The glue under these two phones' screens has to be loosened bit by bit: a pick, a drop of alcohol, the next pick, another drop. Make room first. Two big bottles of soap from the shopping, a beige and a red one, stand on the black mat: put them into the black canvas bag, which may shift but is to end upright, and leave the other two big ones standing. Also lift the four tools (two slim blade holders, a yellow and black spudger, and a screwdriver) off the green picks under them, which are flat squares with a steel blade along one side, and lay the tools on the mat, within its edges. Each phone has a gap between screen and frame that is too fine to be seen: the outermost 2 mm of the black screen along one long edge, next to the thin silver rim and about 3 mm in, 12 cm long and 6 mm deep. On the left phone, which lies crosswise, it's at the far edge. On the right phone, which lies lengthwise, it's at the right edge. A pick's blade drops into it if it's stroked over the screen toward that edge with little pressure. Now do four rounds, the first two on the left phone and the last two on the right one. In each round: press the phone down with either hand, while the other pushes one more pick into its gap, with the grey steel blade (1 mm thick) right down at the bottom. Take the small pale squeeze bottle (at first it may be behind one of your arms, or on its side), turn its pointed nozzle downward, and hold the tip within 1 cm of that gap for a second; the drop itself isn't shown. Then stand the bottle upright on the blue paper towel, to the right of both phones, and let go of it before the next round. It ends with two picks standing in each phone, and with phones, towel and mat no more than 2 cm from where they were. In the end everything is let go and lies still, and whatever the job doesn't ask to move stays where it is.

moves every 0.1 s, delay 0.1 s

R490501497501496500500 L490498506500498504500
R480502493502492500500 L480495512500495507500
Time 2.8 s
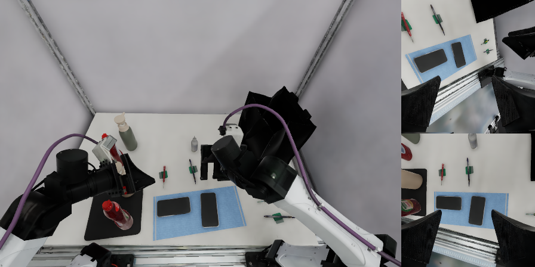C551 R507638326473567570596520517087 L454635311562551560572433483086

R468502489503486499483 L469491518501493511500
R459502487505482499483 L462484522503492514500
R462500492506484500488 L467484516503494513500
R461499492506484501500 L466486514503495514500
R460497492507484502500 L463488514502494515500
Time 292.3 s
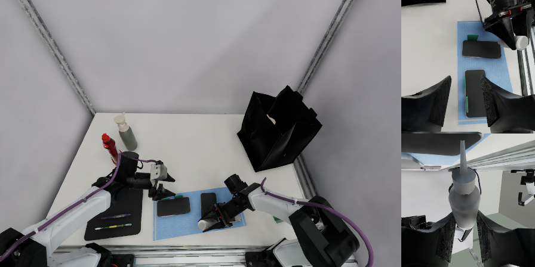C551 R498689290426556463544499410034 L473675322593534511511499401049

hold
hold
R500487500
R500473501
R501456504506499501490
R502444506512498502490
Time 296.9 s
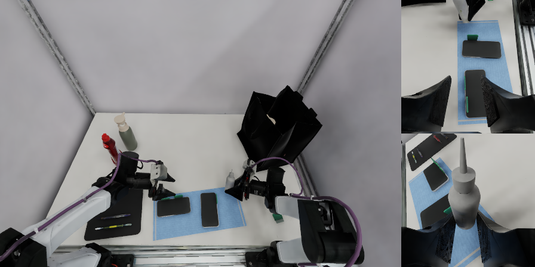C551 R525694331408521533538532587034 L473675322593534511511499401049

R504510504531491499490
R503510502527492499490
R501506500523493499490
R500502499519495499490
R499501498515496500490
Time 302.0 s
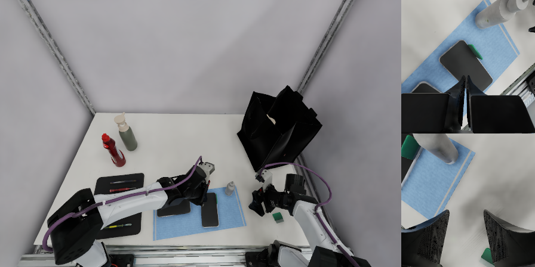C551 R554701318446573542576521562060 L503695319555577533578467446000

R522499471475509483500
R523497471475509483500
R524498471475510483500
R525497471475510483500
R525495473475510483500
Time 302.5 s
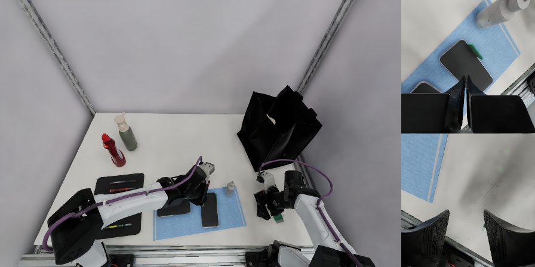C551 R562703310465590525585519549060 L503695319555577533578468446000

R527492476475510482500
R527491479476510482500
R527490485476509481500
R527490490477510481500
R525494499479509482500
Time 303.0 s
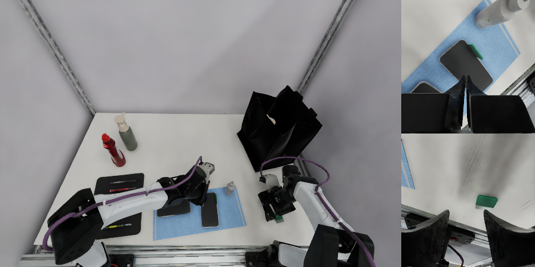C551 R572702305486599503593512535060 L503695319555577533578468446000

R522497504482508484500
R517497505486506486500
R511499503491504490500
R507499501495503492500
R504500500497502494500
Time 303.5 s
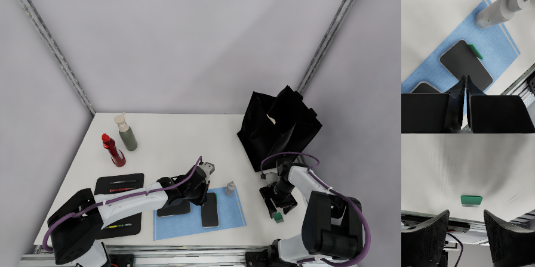C551 R577705307499599486596504527060 L503695319555577533578468446000

R503502501498501495500
R503504502498501496500
R503505501498501496500
R502505500497500496500
R502503498497500496500
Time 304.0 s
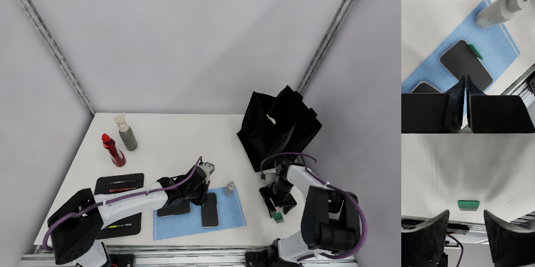C551 R578707308502599486597502525060 L503695319555577533578468446000

R501500497497500497500
R501498496498500497500
R500497495498500498500
R500497495497500498500
R500497494497500498500
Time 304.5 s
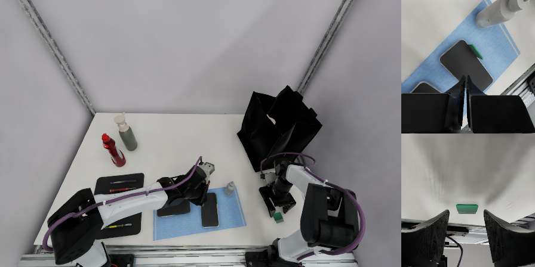C551 R578708309503599486597501525060 L503695319555577533578468446000

R500497494497500498500
R500497495497500498500
R499497495
R499498496
R500498497
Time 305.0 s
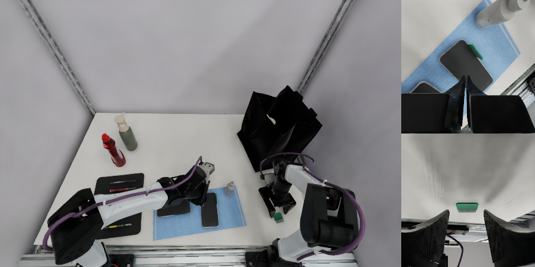C551 R578708308505599484597499525060 L503695319555577533578468446000

R500499499
hold
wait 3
R501502502498501500500
R502505502495501499500
R502507503494501499500
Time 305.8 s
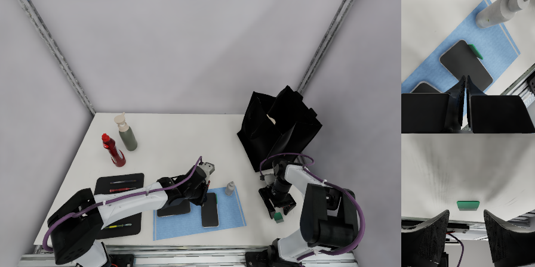C551 R578708307505598482597500525060 L503695319555577533578468446000

R502508505495501499500
R502507506
R502507507499501499500
R502506508
R501506508
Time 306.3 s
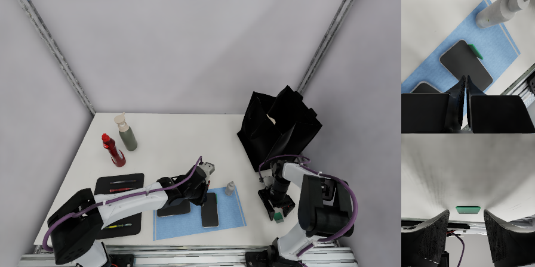C551 R579710306506596474597501523060 L503695319555577533578468446000

R501505508
R500505508
R500505508
R500505508
R500505508
R500505508
R500505508
R500499507
R500493507
R500486508
R500480508504499500500
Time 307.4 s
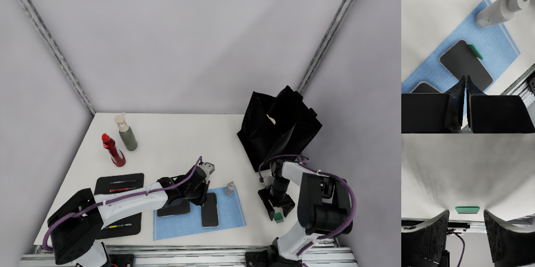C551 R579710306507596473597500523060 L503695319555577533578468446000

R500477506505499501500
R499476504507499502500
R499484503508499502500
R499493504508499502500
R499498503506499502500
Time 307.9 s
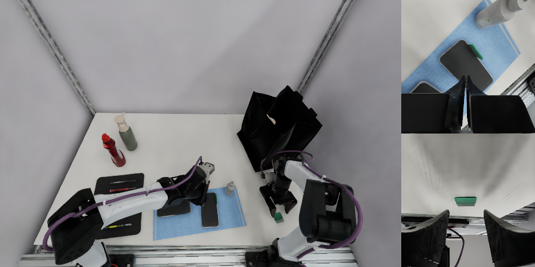C551 R579705308507597479597498523060 L503695319555577533578468446000

R499504501504499502500
R499507500503499502500
R499509501503499502500
R499508502503499502500
R500506502503499502500
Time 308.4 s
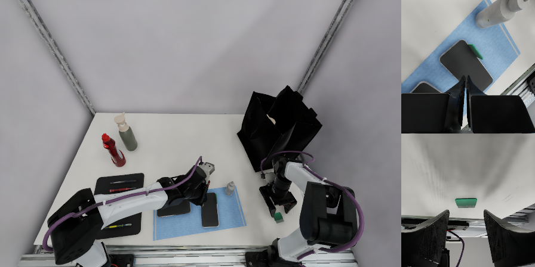C551 R579706308507598481597498523060 L503695319555577533578468446000

R500505501
R499504500
R499503499
R499503499
R499503499
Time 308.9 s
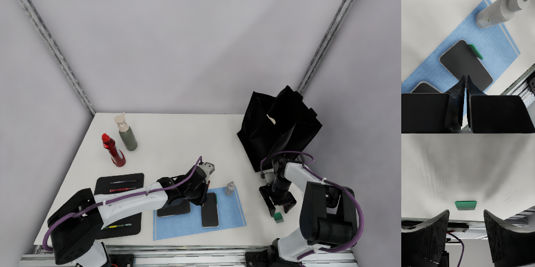C551 R579707309507598482597498523060 L503695319555577533578468446000

hold
hold
hold
hold
hold
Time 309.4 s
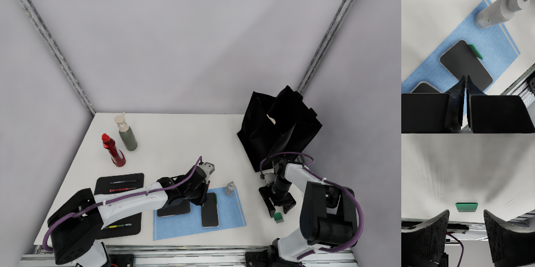C551 R579708309505598483597499524060 L503695319555577533578468446000

hold
hold
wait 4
R501502500496499499500
R501505499493498498500
R501508499493498498500
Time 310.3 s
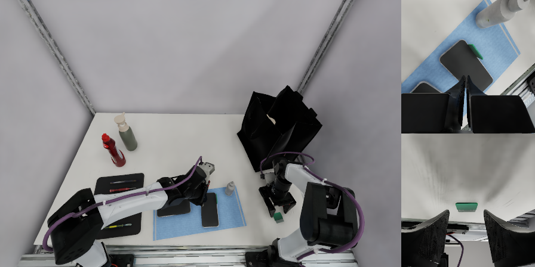C551 R579708309505598483597499524060 L503695319555577533578468446000

R501509500493498499500
R501508502495498498500
R502509504496498498500
R502509505497498497500
R501508506498498498500
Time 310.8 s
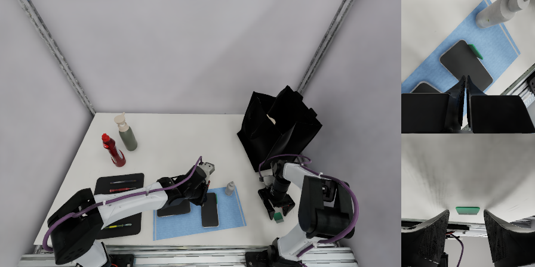C551 R579710307505597476597501525060 L503695319555577533578468446000

R501507506498498498500
R500506506
R500506506
R500506506
R500506507
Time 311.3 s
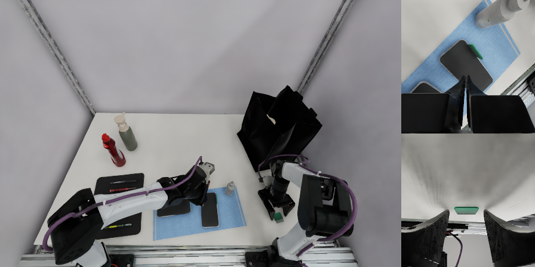C551 R579710307507597475597499526060 L503695319555577533578468446000

R500506507
R499506507
R499506507499499500460 L500507500
R499506507500499500460 L500515501
R497494505500499501460 L500522501
R495482503501499503465 L499529500
R487479495504496509465 L497530498
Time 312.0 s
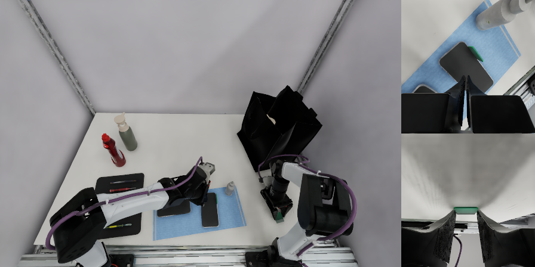C551 R580710307508596474597499526037 L504698319555576533578467446000

R479477486507493514465 L498527499
R472480481509490519490 L499522500
R467487475508488522490 L500519500
R465491482508487524490 L499515499
R464491490509487524490 L499510499
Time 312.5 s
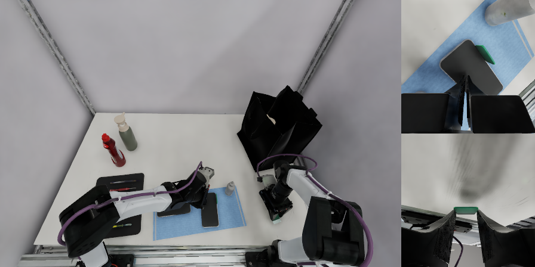C551 R573704304493599488593511535037 L504706319555577533578468446000

R464488499512487524490 L498507499
R463486503513487524490 L498506498
R462485504513487525490 L497507498
R461484505513487525490 L496507497
R459485505513486525490 L496507498
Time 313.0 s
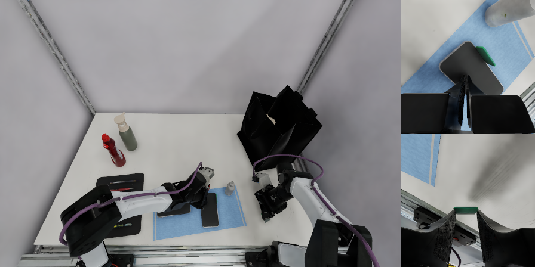C551 R562700306469595501582526550037 L504706319556576534578467446000

R457485504514486525490 L497506498
R455485503515485524490 L496506497
R453485503516484524490 L496506497
R453483503517484524490 L496506497
R454482503517484524490 L495506497
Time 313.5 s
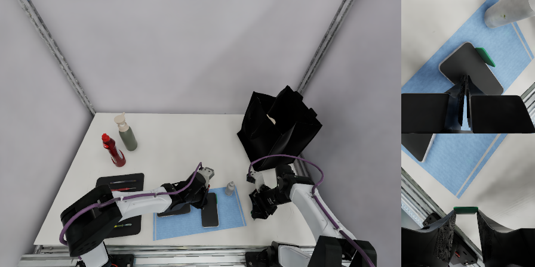C551 R549696306445583508565536567037 L504706320556575534577467446000

R454481501518484524490 L495506497
R455481499518483524490 L495506497
R455481497518482524490 L496506497
R456481497518482524490 L496506497
R457482496518482523490 L496506497
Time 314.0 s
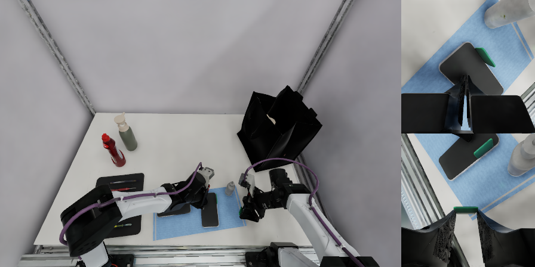C551 R535692305425566509542536583037 L504706320557575534577467446000

R458482496518481523490 L496506497
R460484499518481524490 L495506497
R462486502517480524490 L495506497
R465494507517481523490 L495506497
R467500511516482522490 L496506497
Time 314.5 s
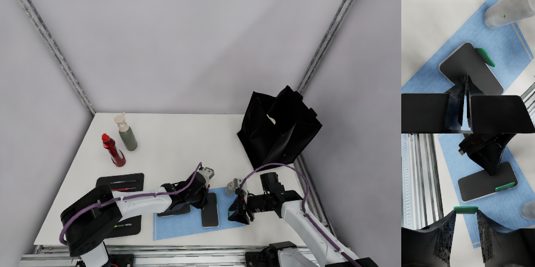C551 R522689303411546502516527595037 L504706320557575534577467446000

R475499510513486518490 L496506497
R481501509512489515490 L496506497
R485501508511492512490 L496506497
R487505505509492510490 L496506497
R489504502506493508490 L496506497
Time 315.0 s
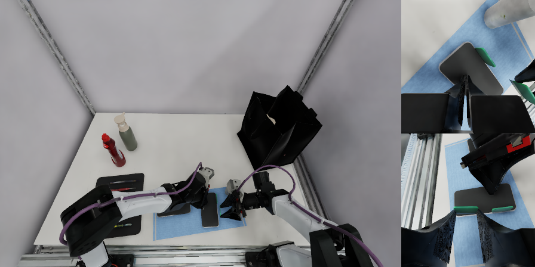C551 R515693306406533494501519598037 L504706320557575534577467446000

R491503502505495507490 L495506497
R493502500504496507490 L496506497
R494503498503496506490 L495506497
R494504497501496505490 L496506497
R495504497501497505490 L495506497
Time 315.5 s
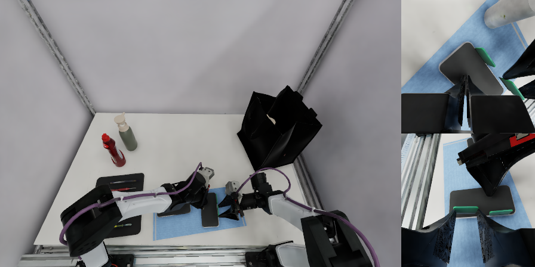C551 R514696307405531493498516599037 L504706320557575534577467446000

R495503496501497505490 L496506497
R495501495501497505490 L496506497
R495498496501497504490 L496506497
R495496496500497504490 L496506497
R495496495499497504490 L496506497
